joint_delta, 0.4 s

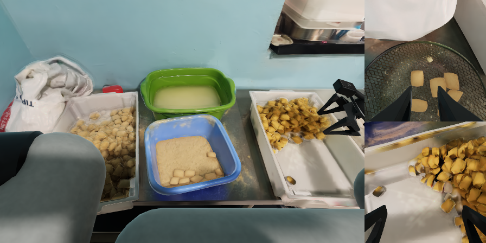R joints 16 79 33 -106 27 11 -85, 466 -396 179, 19 58 -80, 95 -31 0, 89. L joints -2 103 -29 -80 72 1 -41, 379 612 91, 52 -16 -84, -25 -97 2, 29. Torso joints 706. Base. Camera 62 59 585, 70 0 -71, 0 -100 1

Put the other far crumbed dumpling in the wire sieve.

L406641431326524500523507 B500500501
